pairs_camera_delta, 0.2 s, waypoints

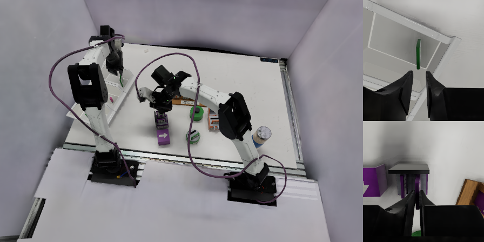R -101 -46 925, -54 46 70, -16 -88 45, 6. L -326 -252 1015, -5 10 99, 100 -5 5, 21. Camera 891, 2 -47 -88

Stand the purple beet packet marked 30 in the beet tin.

R: grip=-6 | L: position x=-1 y=-5 z=-12 rotation rx=-0.4 ry=+0.0 rz=+0.0 grip=+1
